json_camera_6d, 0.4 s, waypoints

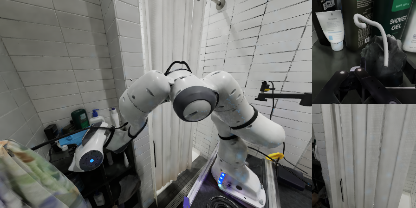R -439 241 599, -64 13 76, 71 -28 64, 61. Camera 575, -4 -94 -33
{"arm": {"position": [-0.439, 0.241, 0.599], "rotation": [-0.293, -0.953, -0.082, 0.714, -0.275, 0.644], "gripper": 0.061}}

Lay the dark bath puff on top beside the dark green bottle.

{"arm": {"position": [-0.441, 0.243, 0.598], "rotation": [-0.284, -0.956, -0.075, 0.712, -0.263, 0.651], "gripper": 0.021}}
